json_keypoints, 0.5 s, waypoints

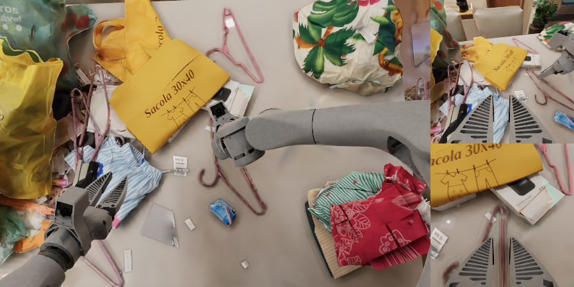R 444 40 31, 26 14 -96, 47 -89 0, 33. L 301 286 205, 69 -16 -71, -23 -97 0, 32. Camera 175 -27 1056, 24 9 -97, 2 -100 -9
{"right": {"points": [413.1, 23.5, 145.9, 432.0, 63.9, 31.4, 456.7, 16.8, 31.2]}, "left": {"points": [218.6, 305.5, 289.6, 295.3, 260.9, 204.7, 307.1, 311.7, 204.7]}}

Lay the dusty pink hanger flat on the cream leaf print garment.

{"right": {"points": [412.5, 24.1, 138.2, 431.4, 65.0, 23.7, 456.7, 17.1, 23.6]}, "left": {"points": [218.4, 306.1, 289.0, 294.9, 260.7, 204.0, 307.1, 313.4, 204.0]}}
